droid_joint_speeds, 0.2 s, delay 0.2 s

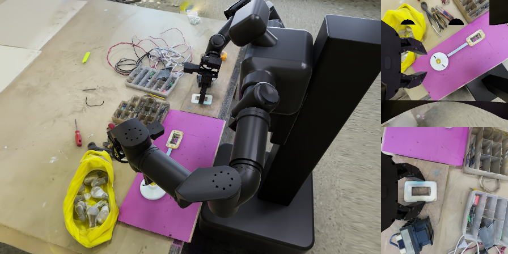R joints -54 -72 87 -135 -127 25 -66, 271 -210 26, 14 2 -99, 16 -99 0, 71. L joints 61 87 60 -116 -4 -8 -87, 330 403 169, 0 0 -100, -83 55 0, 62. Camera 30 816 995, 19 -63 -75, -96 -29 0

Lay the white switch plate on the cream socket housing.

[-0.26, -0.02, -0.19, -0.16, -0.31, 0.31, -0.03, 0.72, 0.00, 0.00, 0.00, 0.00, 0.00, 0.00, 0.00, 0.42]
